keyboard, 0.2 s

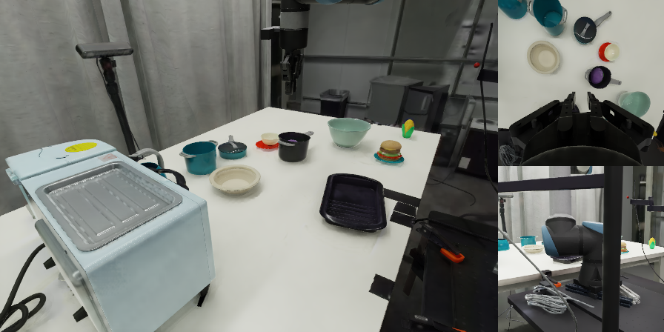R 121 153 804, 1 100 8, 46 -8 88, 26. Camera 435, -1 46 89, 100 3 0

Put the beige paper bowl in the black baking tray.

> a26 f31 s6 i4 q5 l1
